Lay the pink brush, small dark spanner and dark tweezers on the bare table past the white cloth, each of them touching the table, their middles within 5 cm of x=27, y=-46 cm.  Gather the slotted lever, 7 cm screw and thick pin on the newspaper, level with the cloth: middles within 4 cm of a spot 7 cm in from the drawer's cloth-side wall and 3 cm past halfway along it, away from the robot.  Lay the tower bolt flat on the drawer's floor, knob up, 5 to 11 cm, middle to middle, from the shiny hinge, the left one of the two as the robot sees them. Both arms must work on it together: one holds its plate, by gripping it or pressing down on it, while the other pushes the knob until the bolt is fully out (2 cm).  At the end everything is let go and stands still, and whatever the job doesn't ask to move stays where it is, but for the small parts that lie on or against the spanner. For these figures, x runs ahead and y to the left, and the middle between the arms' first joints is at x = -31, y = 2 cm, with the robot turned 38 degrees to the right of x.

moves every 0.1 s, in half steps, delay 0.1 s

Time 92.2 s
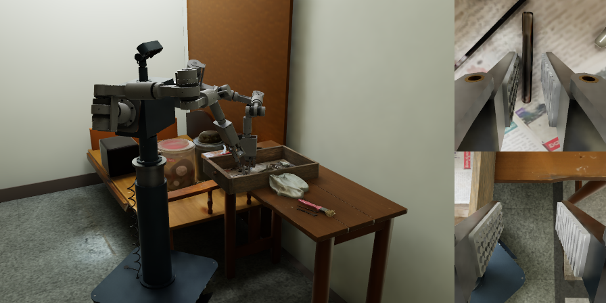C521 R510668662538590520547500412042e465579575 L520712727500600500599500487017e536628797

hold
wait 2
L498500501500500500495
L498500501500500500495
L500502500500500500495
L500502500500500500495
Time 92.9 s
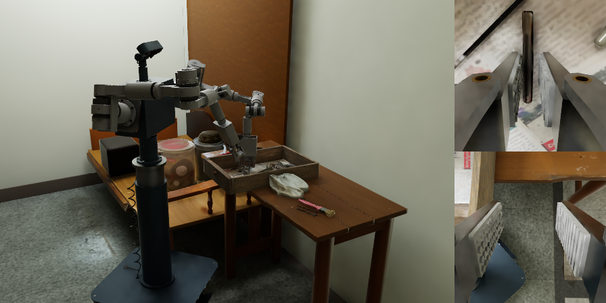C521 R510668662538590520547500412042e465579575 L520712727500600500599500487012e536628797

L498500501500502500495
L500500500500500500495
L500500500500500500495
L500500500500500500495
L498500501500500500495
